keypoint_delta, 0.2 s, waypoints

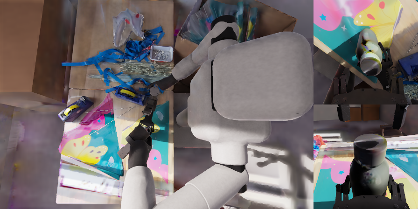R -71 996 -6, -24 14 -96, -97 0 25, 67. L -72 887 -19, 0 100 1, -69 0 72, 72. Camera 1126, 0 99 17, 100 0 0

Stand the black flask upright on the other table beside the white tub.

R503488505456501510536501491 L496473476487501494512501507
